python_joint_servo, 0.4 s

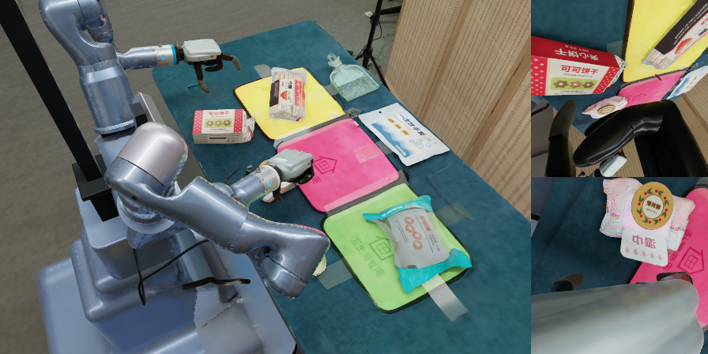R joints 37 -95 12 -124 -46 75 -90, 325 -86 112, 6 17 -98, 85 51 14, 92, tips -13 73 137, -18 152 143, -28 81 97, -43 83 85, -58 80 72. L joints -8 -73 -1 -97 84 80 11, 317 335 144, 32 -58 -75, 94 9 33, 103, tips 14 64 142, 19 156 142, 37 80 103, 46 81 82, 59 86 68. Camera -12 -623 934, 28 56 -78, 89 -45 0
right.servo_j([0.646, -1.654, 0.218, -2.156, -0.804, 1.303, -1.565])
right.gripper.move(0.092)
right.move_thumb(-0.013, 0.073, 0.137)
right.move_index(-0.018, 0.152, 0.143)
right.move_middle(-0.028, 0.081, 0.097)
right.move_ring(-0.043, 0.083, 0.085)
right.move_little(-0.058, 0.080, 0.072)
left.servo_j([-0.135, -1.273, -0.024, -1.696, 1.463, 1.395, 0.200])
left.gripper.move(0.103)
left.move_thumb(0.014, 0.064, 0.142)
left.move_index(0.019, 0.156, 0.142)
left.move_middle(0.037, 0.080, 0.103)
left.move_ring(0.046, 0.081, 0.082)
left.move_little(0.059, 0.086, 0.068)

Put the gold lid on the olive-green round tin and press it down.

right.servo_j([0.848, -1.793, 0.326, -2.068, -0.572, 1.325, -1.704])
right.gripper.move(0.090)
